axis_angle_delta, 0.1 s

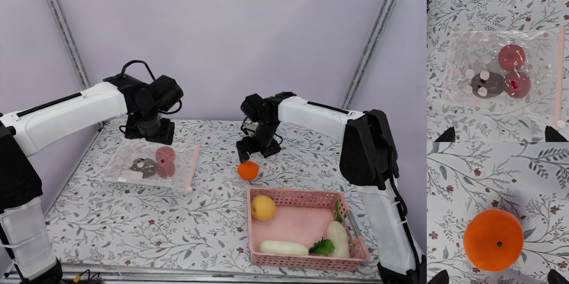R 403 -118 104, 18 13 -97, 36 -93 -6, 87. L 364 205 227, 52 19 -83, 1 -98 -22, 80. Camera -181 6 668, 76 2 -64, 2 -100 -1

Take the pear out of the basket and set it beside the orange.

right position: -2.8 -0.1 3.8; rotation: 0.85 -0.45 -0.26 7.3; gripper: 8.6
left position: 0.0 0.0 0.0; rotation: 0.52 0.85 0.02 0.1; gripper: 8.0
